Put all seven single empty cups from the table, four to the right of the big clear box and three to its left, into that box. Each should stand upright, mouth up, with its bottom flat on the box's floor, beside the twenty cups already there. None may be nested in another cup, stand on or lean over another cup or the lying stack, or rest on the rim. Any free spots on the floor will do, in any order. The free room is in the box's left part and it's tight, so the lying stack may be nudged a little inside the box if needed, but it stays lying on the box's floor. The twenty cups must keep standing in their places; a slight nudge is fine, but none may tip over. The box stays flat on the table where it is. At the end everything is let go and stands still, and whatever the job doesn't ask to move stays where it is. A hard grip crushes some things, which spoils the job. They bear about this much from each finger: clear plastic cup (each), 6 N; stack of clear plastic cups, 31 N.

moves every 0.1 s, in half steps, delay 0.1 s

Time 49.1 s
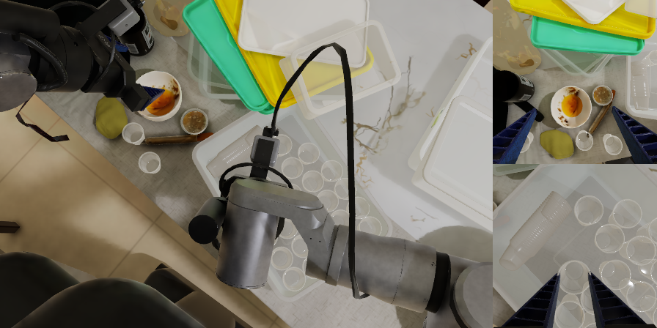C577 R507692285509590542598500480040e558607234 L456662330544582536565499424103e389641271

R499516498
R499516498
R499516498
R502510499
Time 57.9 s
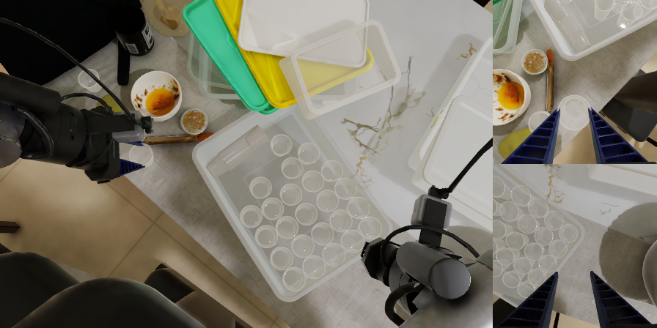C577 R558669252509596525595500467046e585581185 L453679296551586505510499401040e366622256

L501470502
L501470502
L501472502
L499484503
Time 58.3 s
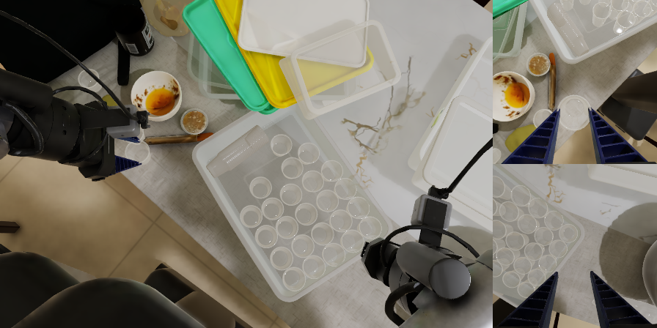C577 R558669252509596525595500467046e585581185 L453673296551586505510499401040e365620258

L501494502
hold
hold
L504500502500500500500e502502503
L516504502496496498500e509512511
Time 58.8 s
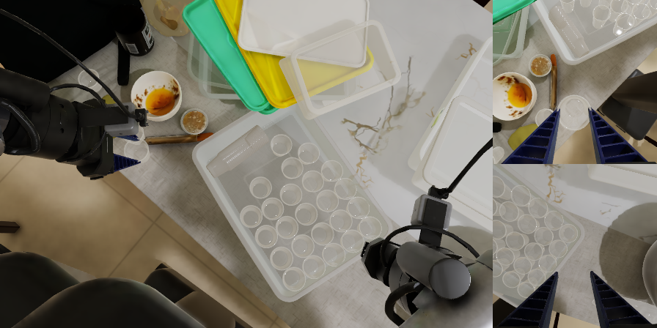C577 R558669252509596525595500467046e585581185 L453672296551586505510500401040e366621259

L533510502493490497500e519524521
L550514503489488495500e532536534
L567516499487486494500e543544544
L578520499485484495500e555546555
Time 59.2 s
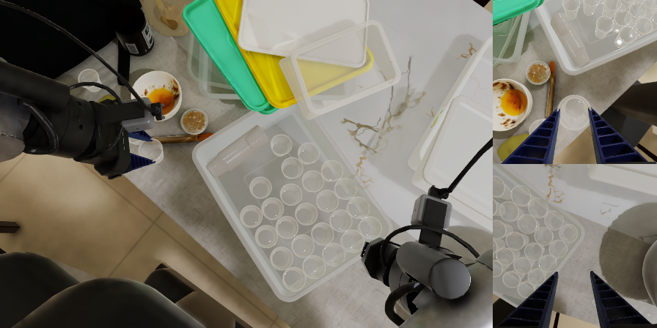C577 R558669252509596525595500467046e585581185 L462675297553585504520492402040e372626266

L590518496486486497500e568546563
L597516491487486499500e578540568
L602514488489488502500e587532574
L603512485493488504500e595522576
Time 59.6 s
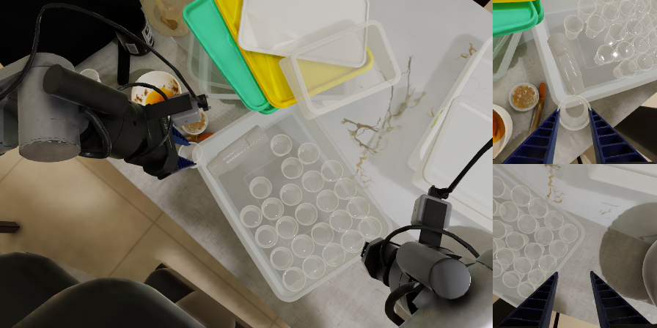C577 R558669252509596525595500467046e585581185 L481679295552585502532483407040e386634278

L599508487499488506500e600512573
L592504487504490507500e599500567
L583500491509492506500e598490562
L573498495513492506500e593480554
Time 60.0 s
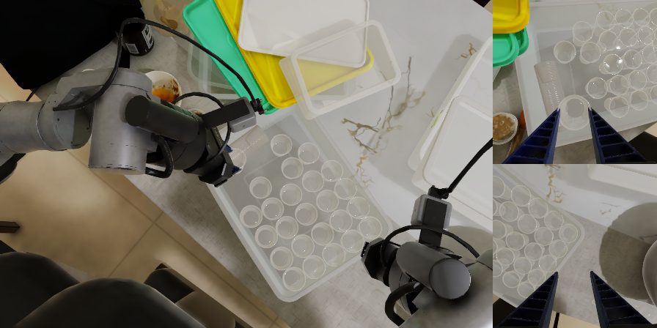C577 R558669252509596525595500467046e585581185 L499680294548587508541486410040e405635292

L562496503516490506500e586474547
L552494506517492503500e576472539
L542492509516494502500e559474528
L529494507513496501500e544480519
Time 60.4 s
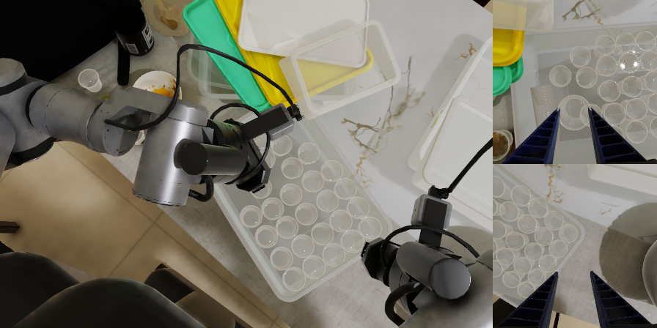C577 R558669252509596525595500467046e585581185 L510679295545587521548497412040e419630300

L518496505507498500500e527488511
L507498503e512494504
hold
hold
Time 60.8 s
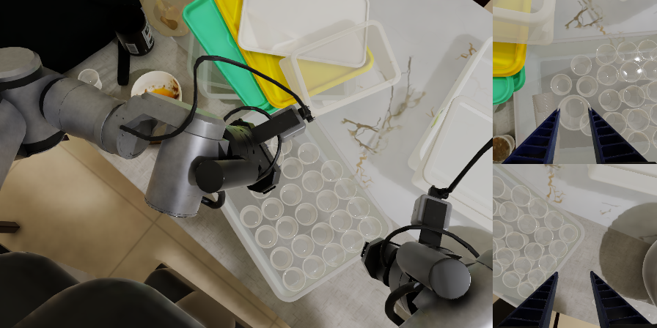C577 R558669252509596525595500467046e585581185 L512678295545586524549499413040e423628301

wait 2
L500512500
L500524500
L497530499
L497530499
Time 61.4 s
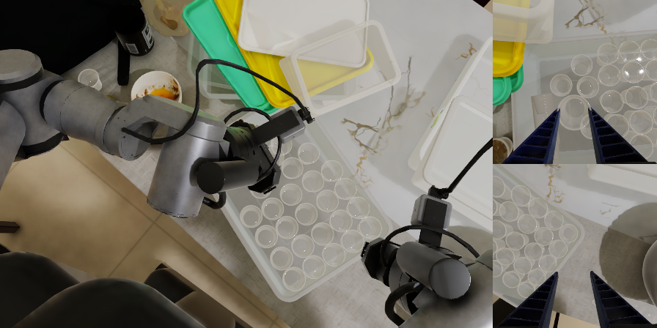C577 R558669252509596525595500467046e585581185 L512682296545586525549499413040e423629301

L499530498
L498532497
L496532498
L496522498
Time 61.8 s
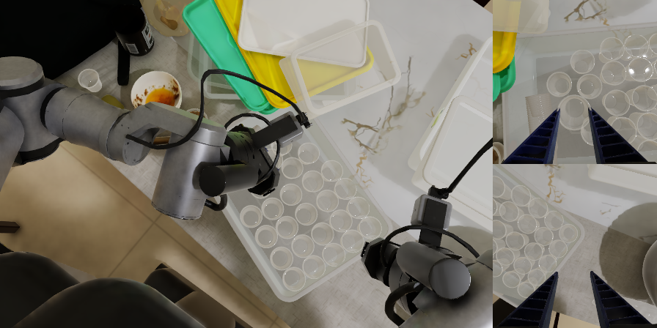C577 R558669252509596525595500467046e585581185 L512687296545586525549499413040e422631299

L497522499
L500526500
L497532499
L499530498
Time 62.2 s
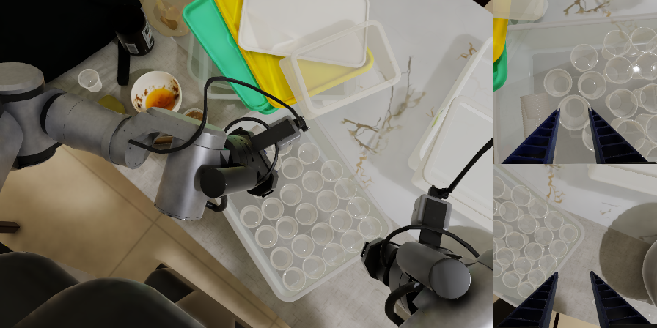C577 R558669252509596525595500467046e585581185 L512692296545586525549499413040e421633298

L499528498
L498528497
L497518499501500502508
L497508499501500502508
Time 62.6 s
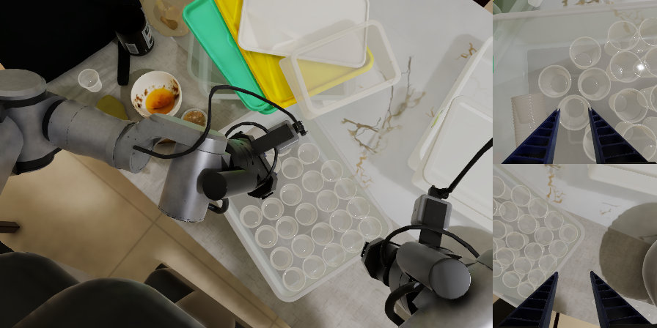C577 R558669252509596525595500467046e585581185 L512697296545586525549500413042e420634297

L499502498500500500505
hold
hold
hold
L500488500500500500513
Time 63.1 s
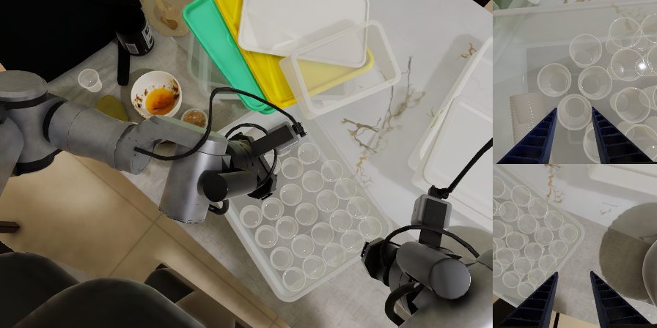C577 R558669252509596525595500467046e585581185 L512697296544586525549500413047e420634297

L500476500500500500513
L501466502500500500508
L502466503
L502472503
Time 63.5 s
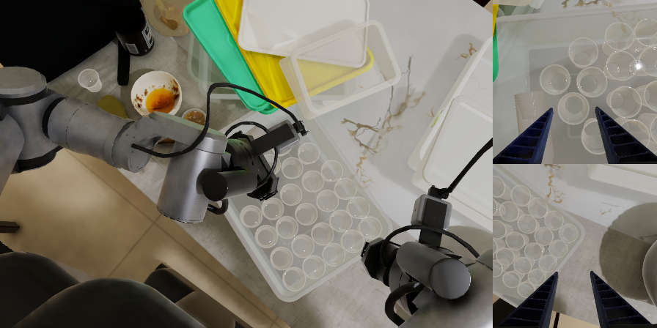C577 R558669252509596525595500467046e585581185 L512692295544586524549500413059e421633298

L501474502
L499472503
L502468503
L502466503
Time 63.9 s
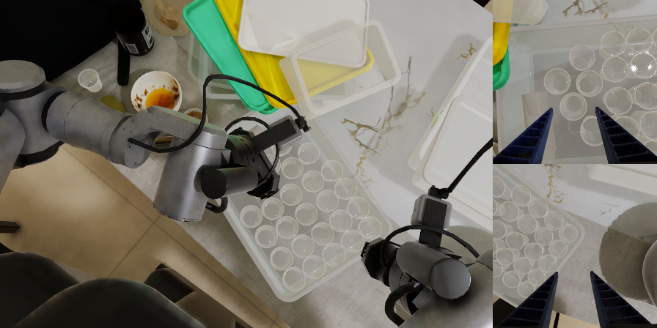C577 R558669252509596525595500467046e585581185 L512687295544586524549500413059e422631299

L501466502
L501472504
L501486504
L499496503
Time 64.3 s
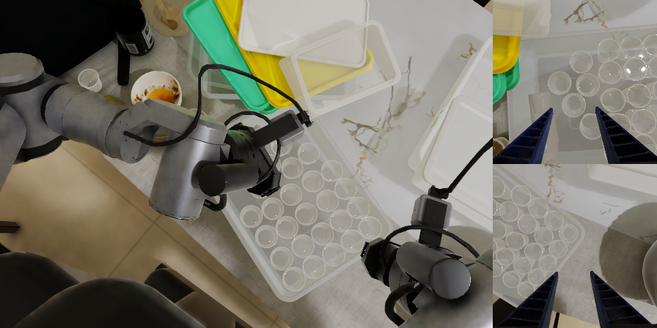C577 R558669252509596525595500467046e585581185 L512682295544586524549500413059e423630300

hold
hold
L495500503e494502499
L482502509497498502500e481506493
L462506518493498504500e463512488
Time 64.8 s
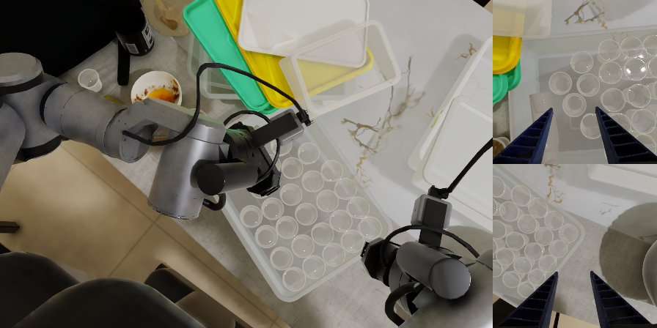C577 R558669252509596525595500467046e585581185 L511682296544587524549499413059e420631299

L443508526490496507500e445516481
L423510532488496508500e432516473
L406510535489496509500e420514466
L389512539490496511500e413510459
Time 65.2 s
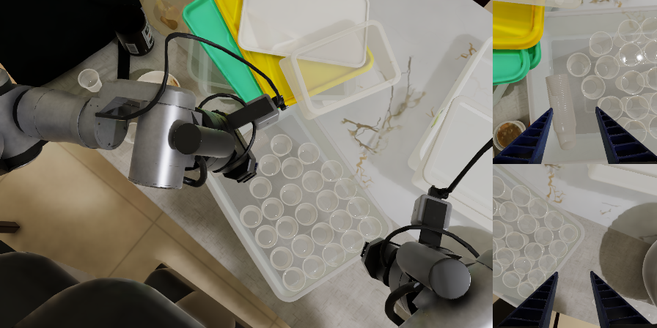C577 R558669252509596525595500467046e585581185 L496684302538591518550496413059e408633294

L378508537490498511500e410502454
L370506535490500511500e408494451
L367500530495502511500e411486448
L366494526499502513500e418480448
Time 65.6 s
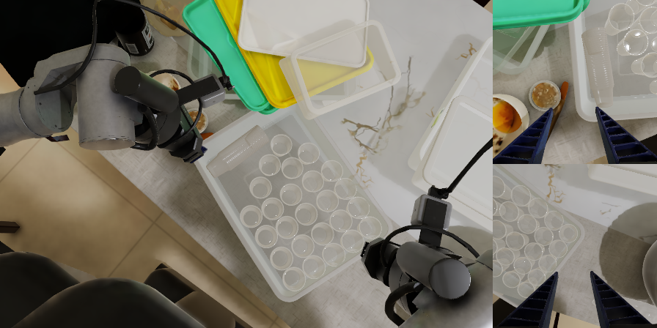C577 R558669252509596525595500467046e585581185 L470685308531594512549495413059e391632285

L375490518499504513500e429474454
L391488512500506512500e439472459
L408486510500506512500e451472465
L431488505501506509500e465478475
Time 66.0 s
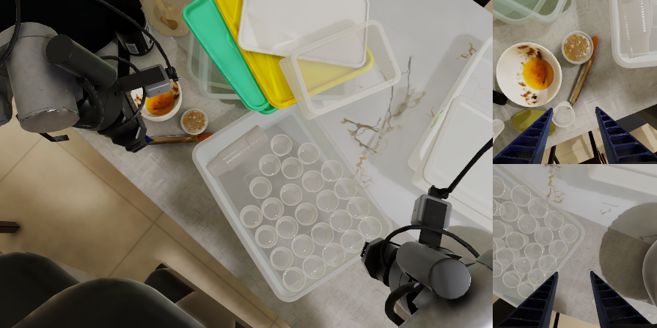C577 R558669252509596525595500467046e585581185 L448683311523597510545499410059e378628277

L459492503e479486483
L483496499e490494492
hold
hold
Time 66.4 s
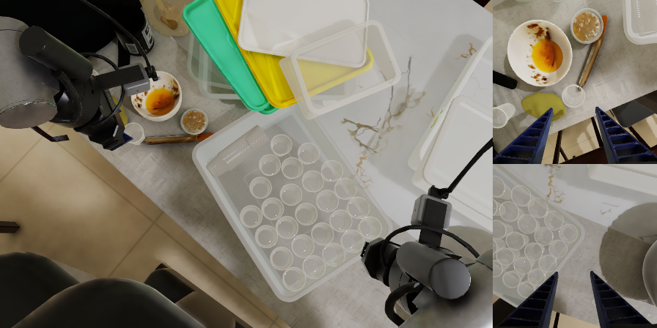C577 R558669252509596525595500467046e585581185 L443682311522597511544500410059e375626274

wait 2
L501520502e502506496
L501558502e505518482
L498570497e505524478
L497540492e504514488
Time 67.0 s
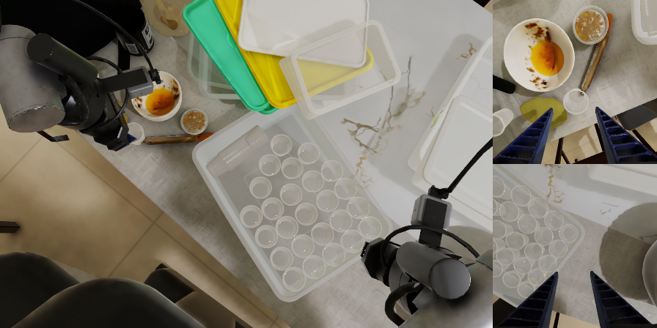C577 R558669252509596525595500467046e585581185 L443690312522597511543501410059e375627273

L498512497
hold
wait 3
L500514500
L500524500
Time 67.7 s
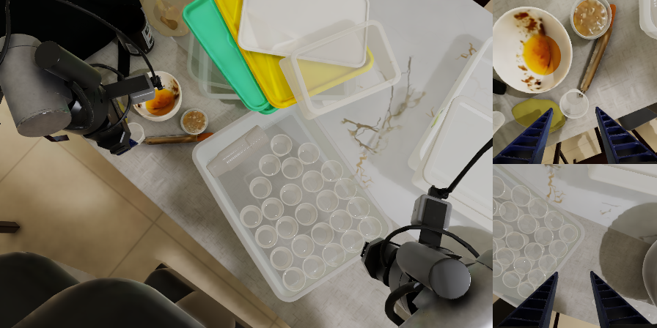C577 R558669252509596525595500467046e585581185 L443693312522597511543500410059e375629271

L501524497
L501522497
L499522498
L499514498498500501479
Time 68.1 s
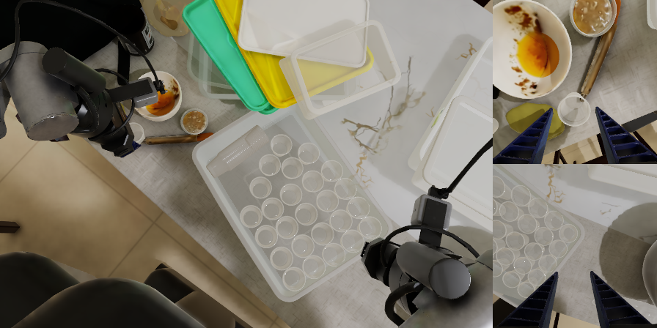C577 R558669252509596525595500467046e585581185 L443697312522597511543500410059e376630270

L499506498498500501479
L503500501500500500487
hold
hold
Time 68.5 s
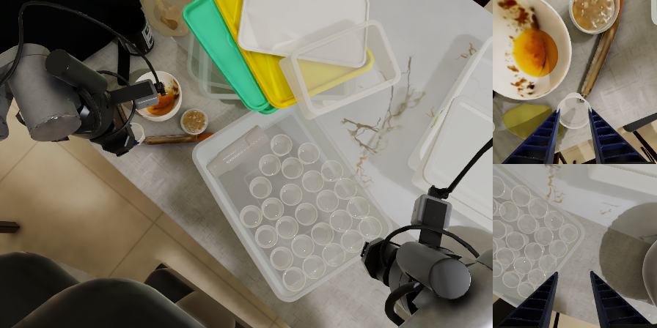C577 R558669252509596525595500467046e585581185 L443698311521597510543500410039e376630270

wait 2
L500488500
L500476500
L499468503
L501468504
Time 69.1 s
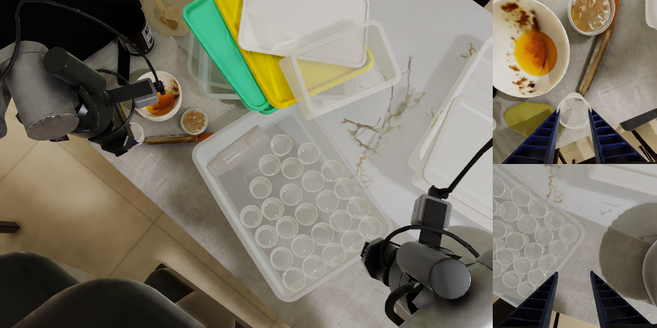C577 R558669252509596525595500467046e585581185 L443695311522597510543499410039e376629271

L501468504
L499468503e490474518
L499468503e489470519
L499470503
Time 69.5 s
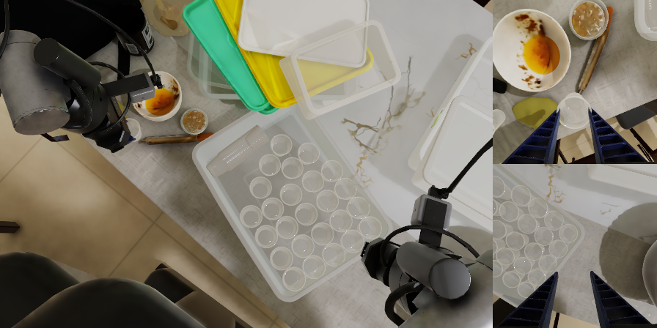C577 R558669252509596525595500467046e585581185 L443689311522597510544499410039e375626273

L499470503
L499468503
L501480504e491472515
L501480504e489468517
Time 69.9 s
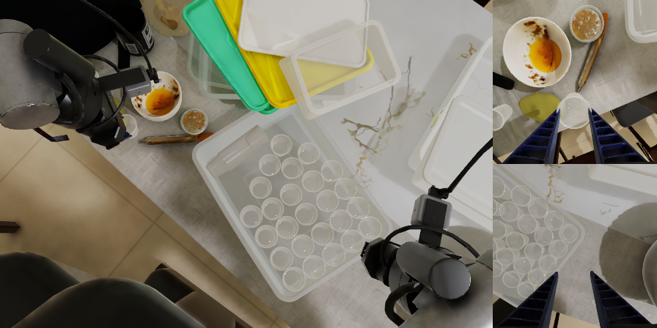C577 R558669252509596525595500467046e585581185 L443683311522597510544500410039e374623276

L497476499
L500468500
L501468502
L501468504e492464517
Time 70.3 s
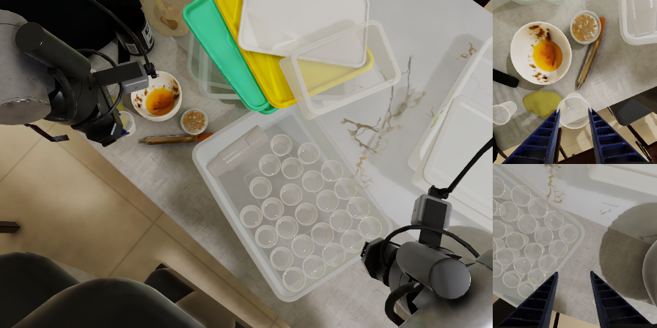C577 R558669252509596525595500467046e585581185 L443678311522597510544499410039e372618278

L499482503e492468513
L498494504
hold
hold
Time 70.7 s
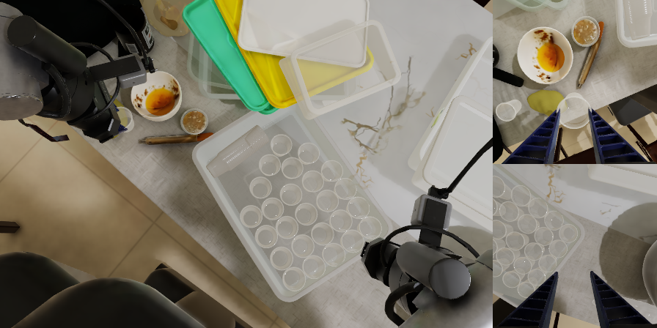C577 R558669252509596525595500467046e585581185 L443676312522597510543500410039e372615280

L504500499e501502502
L521504496498506497500e511510510
L543508493496514493500e524524518
L566512490495522492500e540534529
L586510484492528491500e557538539
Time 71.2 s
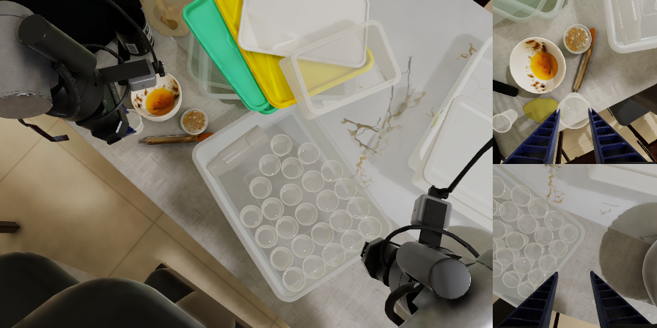C577 R558669252509596525595500467046e585581185 L451677310526596506535496406039e377619284

L601508479493534490500e571538546
L611506472495542492500e583534550
L614502466497548495500e596526554
L615496463499550496500e603514554
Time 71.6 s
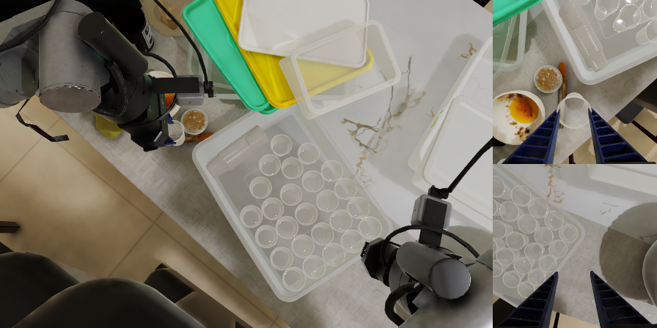C577 R558669252509596525595500467046e585581185 L472679304531595493506491401039e393625293

L610492459503552498500e605504551
L598492460507552500500e606492545
L583490462509550503500e600484539
L566490469512546507500e592478531
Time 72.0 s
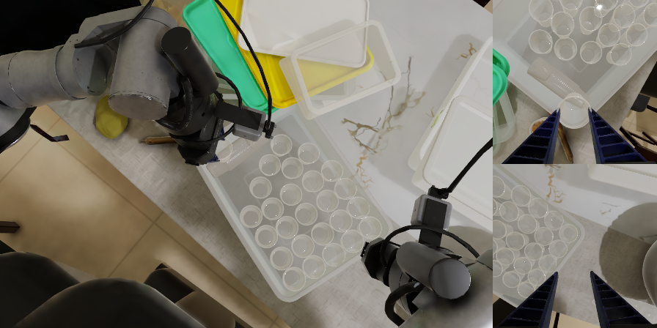C577 R558669252509596525595500467046e585581185 L492677296527595486469495405039e413625302

L552490478512538507500e578476523
L536494486511528505500e555480514
L519496492507516503500e532488508
L508498497503506501500e512494504
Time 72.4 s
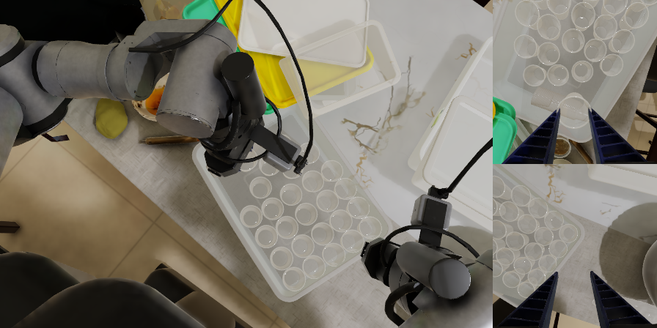C577 R558669252509596525595500467046e585581185 L500676292521597488450500413039e425622306

hold
hold
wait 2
L500512500
L498524501
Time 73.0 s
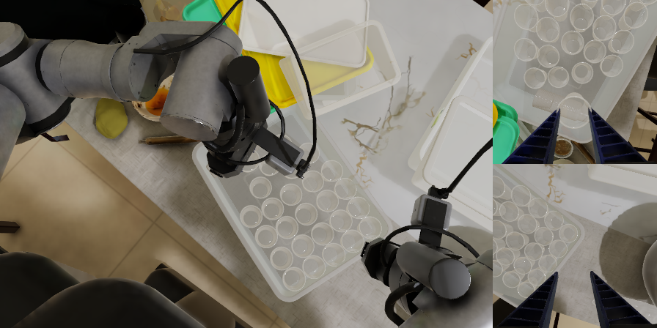C577 R558669252509596525595500467046e585581185 L501676293521597488450500414039e425621306

L496524501
L497524499e494486506
L500528500e496484508
L496530505
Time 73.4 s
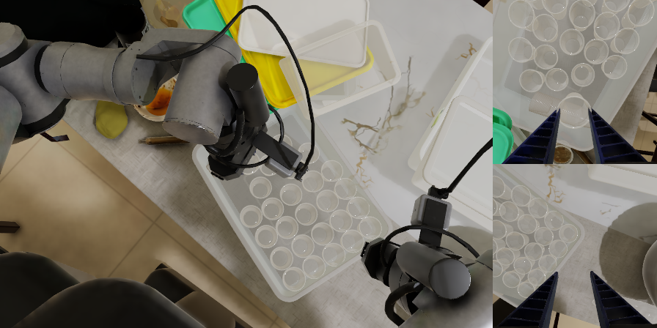C577 R558669252509596525595500467046e585581185 L500682292521597488450500414039e424621306

L497526502
L496526501
L497530499
L499532498
